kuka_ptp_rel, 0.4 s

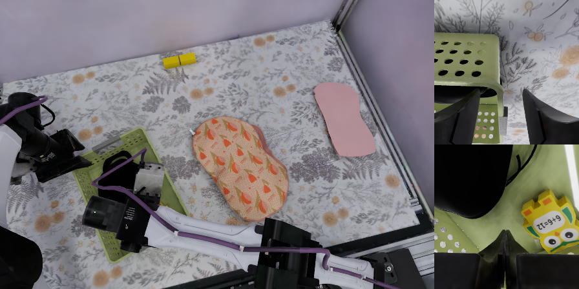R joints 63 141 125 -57 18 82, 264 171 46, 40 10 -91, -33 -91 -25, 0. L joints 3 131 115 -76 1 -105, 448 291 77, -3 -1 -100, 96 29 -3, 47. Camera 149 -3 772, 33 -8 -94, -24 -97 0

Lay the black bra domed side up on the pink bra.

R: PTP_REL {A1 -0.03, A2 0.06, A3 -2.30, A4 2.59, A5 0.02, A6 -0.02}
L: PTP_REL {A1 -0.03, A2 -0.30, A3 -0.69, A4 0.44, A5 0.00, A6 -0.03}
L: GRIP(47.5)
